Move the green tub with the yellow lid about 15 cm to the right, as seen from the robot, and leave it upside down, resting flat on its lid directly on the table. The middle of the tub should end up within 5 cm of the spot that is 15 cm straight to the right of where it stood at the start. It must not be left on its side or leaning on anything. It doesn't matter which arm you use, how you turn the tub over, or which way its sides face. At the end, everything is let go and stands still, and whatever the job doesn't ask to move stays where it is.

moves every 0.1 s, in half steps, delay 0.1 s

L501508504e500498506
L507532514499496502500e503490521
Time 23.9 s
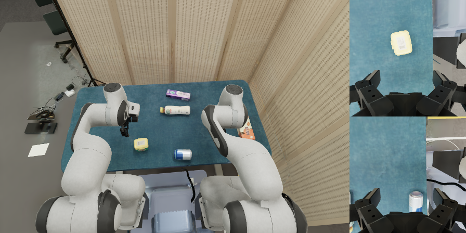C558 R561739376500600498501498400085e562653259 L438740375502600496500496400085e437653261

L514566526501492502500e504480547
L523608537501488504500e509468577
L532648537501484504500e511462606
L537676531499480504500e513460630
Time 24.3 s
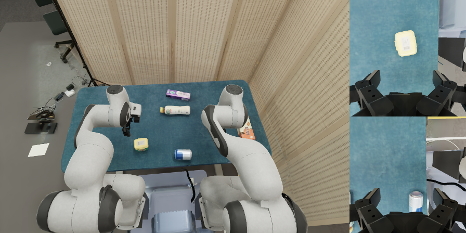C558 R561739376500600498501498400085e562653259 L439747379500600498503498400085e437651266

L540688519499478502500e514464644
L542686505500478500500e512470650
L540672490501478498500e512480644
L536648481501480496500e511488631
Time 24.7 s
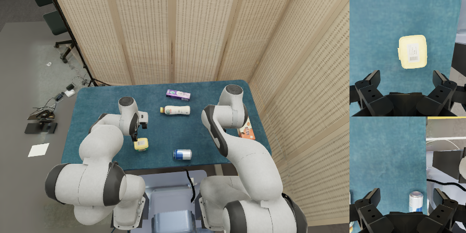C558 R561739376500600498501498400085e562653259 L444772382498600500511500401085e439646283

L531618475501482496500e511496608
L524582479501486496500e508500579
L518548488501490498500e506500547
L512524495501492498500
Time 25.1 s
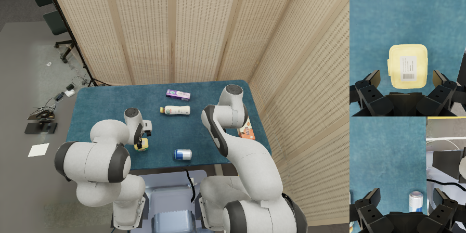C558 R561739376500600498501498400085e562653259 L448789379498600499518500402085e440645297

L507512498502494499500
L506508500
L504506499
L505508497
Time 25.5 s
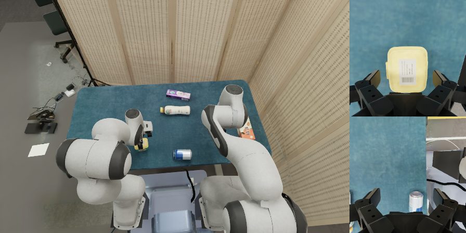C558 R561739376500600498501498400085e562653259 L448790379499600500519500402085e440645299

L503508497
L501508496
L499506498
L498502499
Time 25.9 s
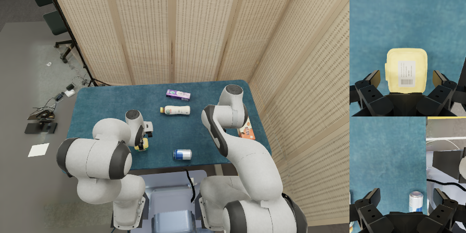C558 R561739376500600498501498400085e562653259 L449791379499600500520501402085e440645300

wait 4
L499508502
L496518501
R484506504499500502500 L496532501
R469512508499500504500 L494544498
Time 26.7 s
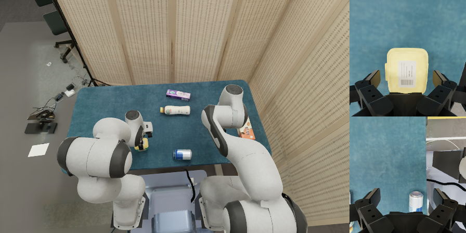C558 R561739376500600498501498400085e562653260 L448792379499600501521501402085e440645302

R449520513499500512500 L496550499
R433526519499500520500 L496550499
R428532520499500529500 L498546499
R433532519497500534500 L498542501
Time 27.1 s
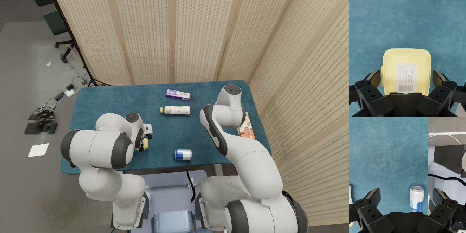C558 R555740378495600499502499400085e563652261 L448798378500600501522501402085e440646309

R440532517496500538500 L498532501
R446532517496498540500 L499526504
R448532517498498541500 L498516506498502501460
R446532515498496541500 L498510508499502502460
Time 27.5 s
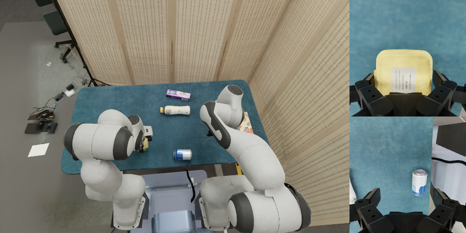C558 R546743380477597497502497400085e566650266 L448802378500600500522500402083e440647315

R445532514498496539500 L499504510499502502460
R445530514498496539500 L500504508499502502460
R445530514500496539500 L500474508500502500460
R446530515500498539500 L499446510500502500460
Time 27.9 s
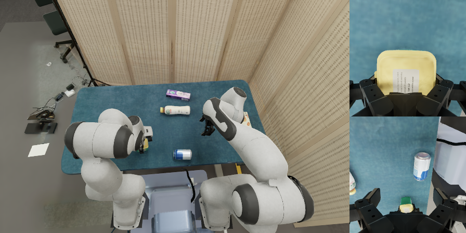C558 R538745382459591496503497400085e569649271 L448803378500600500522500402066e440647315

R446530515500498539500 L502424509502504484460
R446532515498498539500 L505408505504504470490
R446532515498498539500 L510408501507508456490
R448532515499498537500 L518414496509510449490
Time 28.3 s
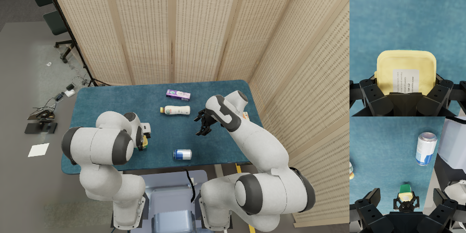C558 R530747384442581495504496400085e572647278 L447797380507600501524499403066e440646309

R448532517500498537500 L526424495510510445490
R450530518500498537500 L535430495511510443490
R450530518500496537500 L540432498511510441490
R450528518499496537500 L544432505512510439490
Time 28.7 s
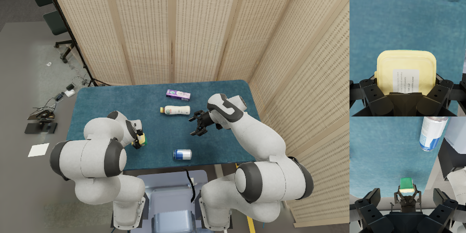C558 R522750385427569495504497400085e572646286 L447788380530595505522498403066e436645299

R448526517498496539500 L547430510514510440490
R445522519498496539500 L548430515514510438490
R447522521498496539500 L551432518514510438490
R447522521498494539500 L553434520516510438490
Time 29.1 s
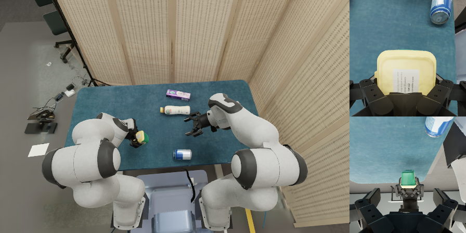C558 R515753386416554494505497400085e570645296 L451781380555583507520496402066e431645296

R447522521500494539500 L552438522516510440490
R447524521500496539500 L550444523516510440490
R448524524500496539500 L549450525513510441490
R448526524500496539500 L548454529513508441490
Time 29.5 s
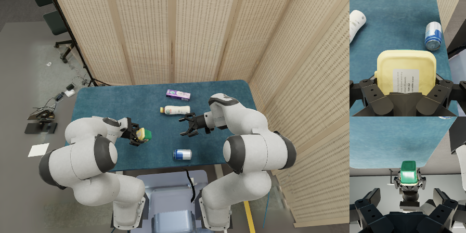C558 R507755388407537493507498400085e566646309 L456774381576564511517496402066e429645299

R448526524500498539500 L548458531513508441490
R448526524500498539500 L547462533515508442490
R444528523500498539500 L545464533515508442490
R439528521500498539500 L545468535515506442490
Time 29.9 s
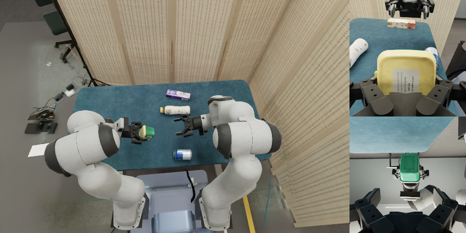C558 R500756389402519492508498400085e559649322 L463768384591540511514496401066e430646310

R437528521500496531500 L541472534514506448490
R440528517500496523500 L533476531514504454490
R448524515502498517500 L525478529512504462490
R461514515503500513500 L518476525513502468490
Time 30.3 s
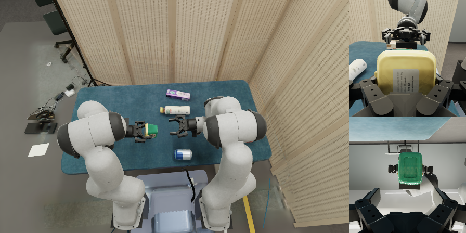C558 R492760391401505491509498400085e553654333 L469766386598518511512496401066e432651326

R470508511503500511500 L519474524511502474490
R477504508502500509500 L519472524511502480490
R480504507502500507500 L519470522511500482490
R478504505502500507500 L521468522511500482490
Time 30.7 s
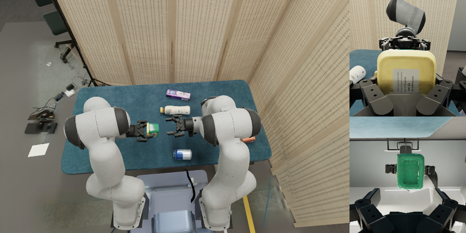C558 R488761392400503490509498400085e551657337 L471766388599510510510496401066e433654334

R479506503502500507500 L520466520511500482490
R477506502 L520468518511500482490
R482506504 L514470516510500486490
R487506503 L509472513509500488490
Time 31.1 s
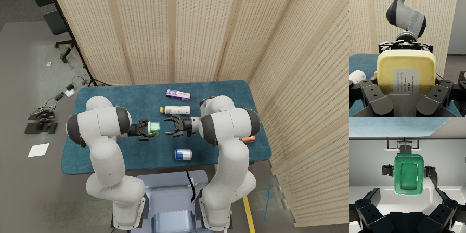C558 R486761392400502490510499400085e550657337 L474765390599506510510496401066e434655335

R491506504 L505474512509500488490
R493506504 L504472509509500488490
R493506504 L504474509509500490490
R493506504 L504474509509500490490
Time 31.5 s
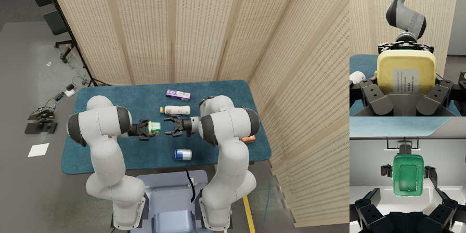C558 R485761392400502490510499400085e550657337 L474765390599505509510496401066e434655336

R493506502 L504478509508498492490
R496506501 L500486506505498495490
R498504499 L499494502
R500500500
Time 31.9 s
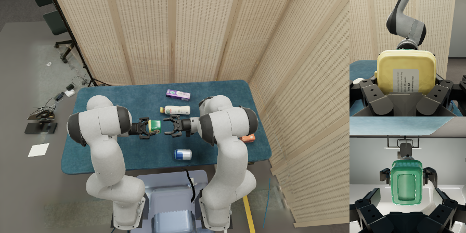C558 R484762393400500491509500400085e549658339 L475762391600501510510500400066e434655336

hold
R500496500
R500496500
R500496500
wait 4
R486498498
R472502497
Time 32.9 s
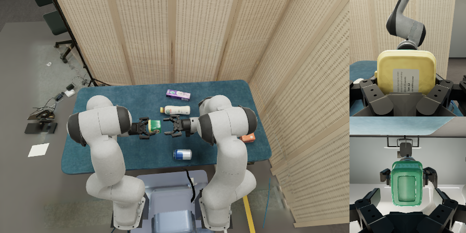C558 R484762393400499490510500400085e549659339 L474762391599501510510500401066e434655336

R456502495
R448506493
R456510495
R465514499500500494500
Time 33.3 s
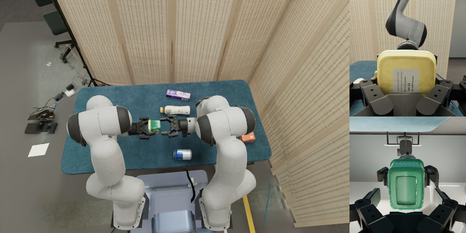C558 R478761392401497490510500400085e547659339 L474762391599501510510500401066e434655336

R481514503500502494500
R492514506500502494500
R498514506500502494460
R502514507500502494460
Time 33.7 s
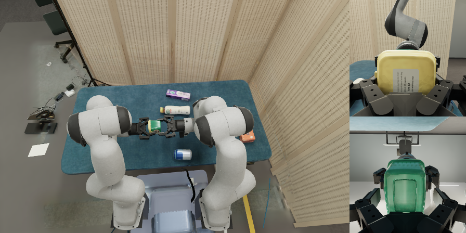C558 R475761391401497490510500401083e546659338 L474762391599501510510500401066e434655336

R500514506500502494460
R500514506500502494460
R501510502500500494460
R499510502500500494460
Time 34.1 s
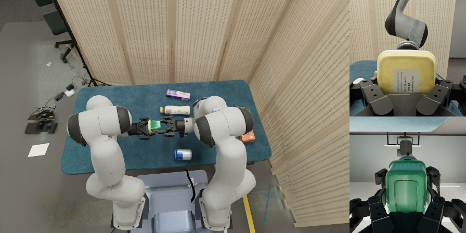C558 R475761392400498491509500400060e546659338 L474762391599501510510500401066e434655336

R501510502500500494460 L502498501500502500519
R501510502500500494460 L502498499500502500519
R501508502 L503496497500502500519
L503496495500502500512
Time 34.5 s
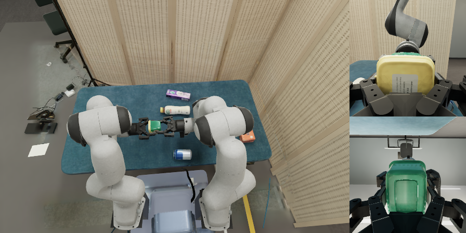C558 R475763392400501491509500400060e546659338 L474762391599501511511499401077e434656337

R499492498499498498490 L502492494
R499492496500498492490 L502490494
R499502496500498475490 L493482494
R500506492503498464490 L486476492
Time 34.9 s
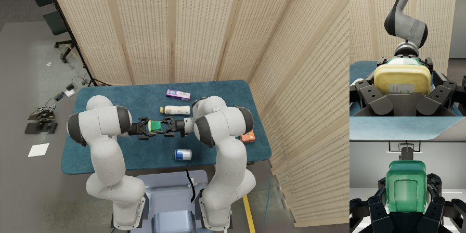C558 R475765393400506492508500400060e546658337 L474762391599501510510500401085e434655336

R503506490504496453490 L472468490
R507502487505496450490 L458464487
R513502483503498449490 L441464482
R516504477503498449490 L427466481
